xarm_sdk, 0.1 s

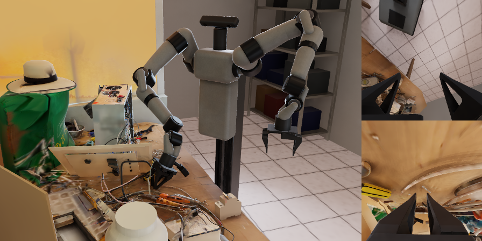R 505 16 23, 44 -22 -87, 45 89 0, 23. L 239 392 170, 0 0 -100, -37 93 0, 89. Base. Camera 1389 787 713, -76 -56 -34, -59 81 0
right.set_servo_cartesian([505.5, 15.9, 23.1, -179.9, 29.7, 153.4])
right.set_gripper_position(217)
left.set_servo_cartesian([239.2, 391.8, 170.3, 179.8, 0.1, -158.1])
left.set_gripper_position(841)
base.move(0.0, 0.0, 0.0)

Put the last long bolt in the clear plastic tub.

right.set_servo_cartesian([504.7, 18.4, 23.5, -179.9, 29.6, 153.6])
right.set_gripper_position(223)
left.set_servo_cartesian([239.1, 391.7, 170.5, 179.9, 0.0, -158.1])
